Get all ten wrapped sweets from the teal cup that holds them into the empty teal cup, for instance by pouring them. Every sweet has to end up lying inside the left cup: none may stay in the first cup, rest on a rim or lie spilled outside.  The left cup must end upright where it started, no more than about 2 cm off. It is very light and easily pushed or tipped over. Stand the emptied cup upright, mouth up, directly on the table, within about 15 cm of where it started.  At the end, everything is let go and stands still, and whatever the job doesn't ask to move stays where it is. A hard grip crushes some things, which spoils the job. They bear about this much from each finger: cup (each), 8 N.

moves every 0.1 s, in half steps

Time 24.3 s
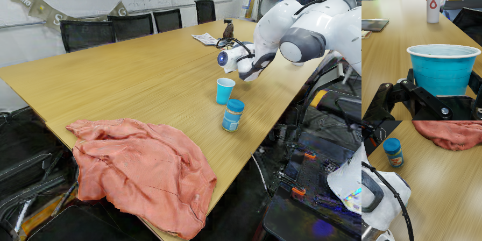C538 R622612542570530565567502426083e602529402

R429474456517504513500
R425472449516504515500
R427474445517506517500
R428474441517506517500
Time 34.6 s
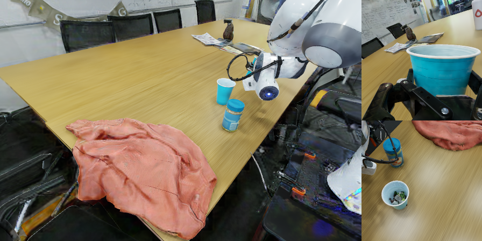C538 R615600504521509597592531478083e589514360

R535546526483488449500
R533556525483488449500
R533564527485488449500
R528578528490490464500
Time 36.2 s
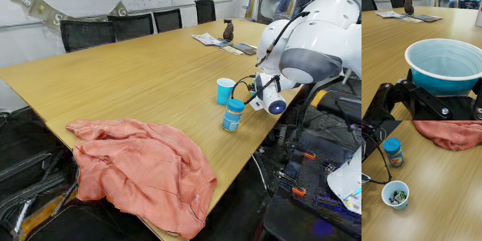C538 R624626502517520596599498483084e584527369

R490510503494500504500
R489510500494500504500e510484512
R489510500494500504500
R490506503
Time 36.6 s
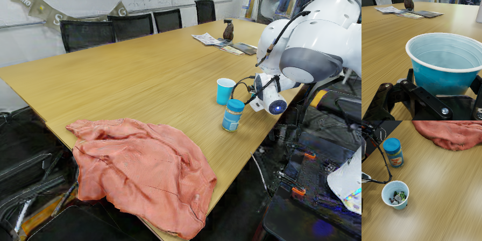C538 R624627501517523596599498484084e584527369

R492502505
R495498509
R494498511
R494498511
R496498511
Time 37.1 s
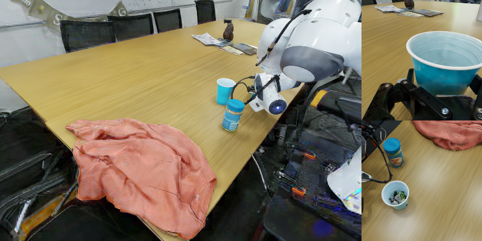C538 R624628501516524596599498484084e585526369

R496498511
R496498509
R496498509
R497500507
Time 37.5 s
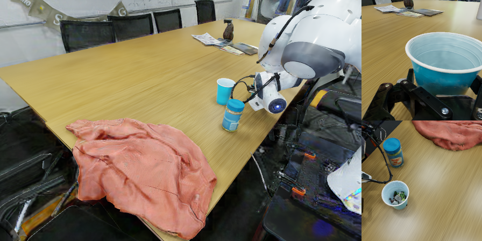C538 R623627501517525595599500483084e586525370

R498500506
hold
hold
hold
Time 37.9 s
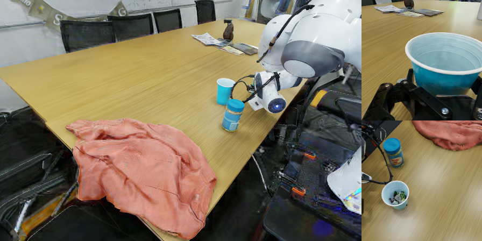C538 R623627502516525596599499483084e586525371

hold
hold
hold
R501500498500500500505
R500500496500500500505
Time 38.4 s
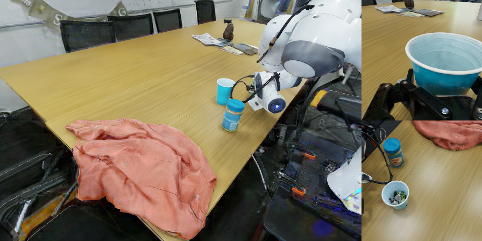C538 R623627502516524596599499483086e586525371

R499500487
R498500478
R493500455
R491496433
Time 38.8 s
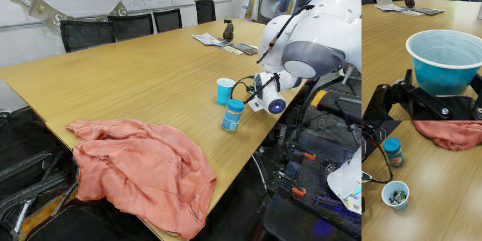C538 R623628500516525595599499484089e586524370

R487490410
R484482394
R487446399
R493410410e544400410
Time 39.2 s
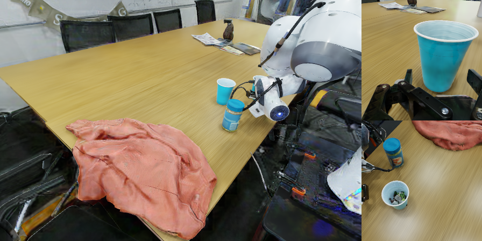C538 R619629489515526595599498485089e585522361

R501388430e564382419
R507384441501506503500
R513418454500506504500
R515454465498506506500
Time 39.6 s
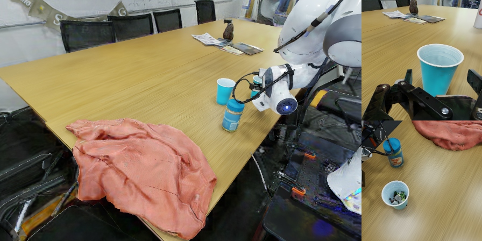C538 R617614482514523596599497486089e591509351

R514480475498506506500
R512488485
R508486490
R507486494
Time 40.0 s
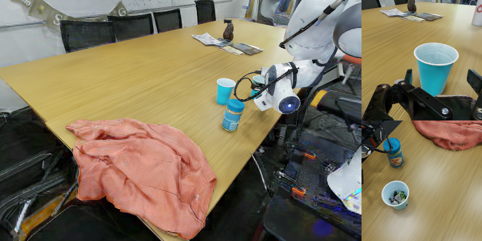C538 R619613480515525596599499485089e594505350

R505486493
R502490494
R500494496
hold
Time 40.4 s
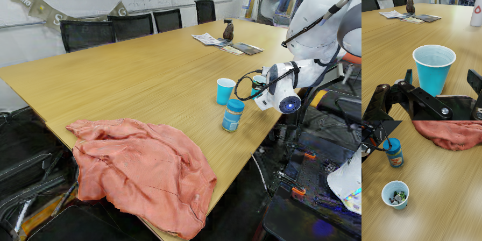C538 R619611479516524596599500484089e595504349

hold
hold
hold
hold
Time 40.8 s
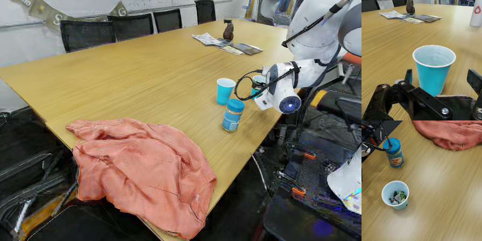C538 R619611479516524596599500483089e595504349

hold
hold
hold
hold
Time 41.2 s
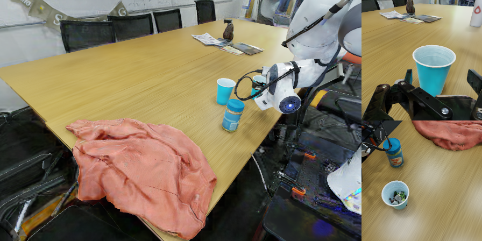C538 R619611479516524596599500483089e595504349

hold
hold
hold
hold
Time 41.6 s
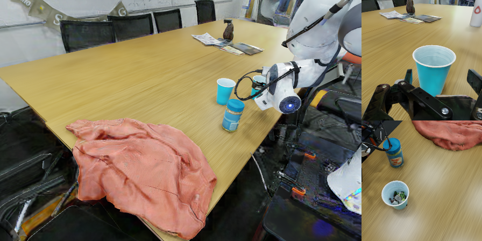C538 R619611479516524596599500483089e595504349

done
